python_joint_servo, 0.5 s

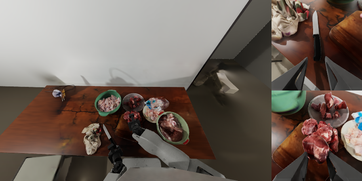R joints -7 -17 58 92 -45 -32 -44, 446 90 102, 62 19 -76, 33 -94 4, 46. L joints -40 13 -16 -102 35 0 -45, 241 249 30, 59 40 -70, 57 -82 1, 50. Torso joints -105. Base. Camera 160 59 922, 63 1 -77, 0 -100 -1
right.servo_j([-0.128, -0.295, 1.006, 1.599, -0.790, -0.552, -0.762])
right.gripper.move(0.046)
left.servo_j([-0.696, 0.224, -0.275, -1.786, 0.609, -0.006, -0.789])
left.gripper.move(0.050)
torso.move(-0.105)
base.move(0.000, 0.000, 0.000)

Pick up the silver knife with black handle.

right.servo_j([-0.205, -0.254, 0.901, 1.503, -0.716, -0.547, -0.663])
right.gripper.move(0.039)
left.servo_j([-0.653, 0.155, -0.221, -1.715, 0.556, -0.005, -0.748])
left.gripper.move(0.044)
